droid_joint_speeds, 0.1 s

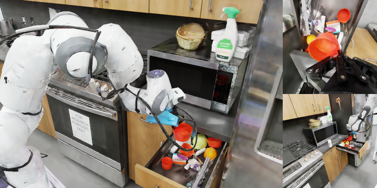R joints -55 28 33 -126 -39 169 -5, 609 -199 77, 38 -8 -92, -21 96 -16, 3. Camera -156 -636 736, 67 56 -48, 64 -77 0

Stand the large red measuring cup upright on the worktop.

[0.43, 0.41, 0.00, 0.64, 0.00, -0.30, -0.14, 1.00]
